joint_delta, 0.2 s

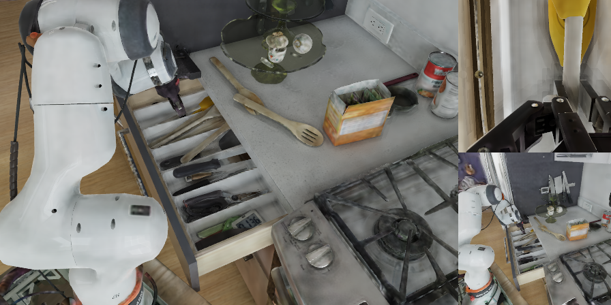R joints 44 40 -7 -107 -19 149 -102, 538 359 -132, 20 -17 -97, -42 -91 7, 17. Camera -99 -367 762, 51 42 -75, 65 -76 1

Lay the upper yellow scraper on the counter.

R492494509499509489489483
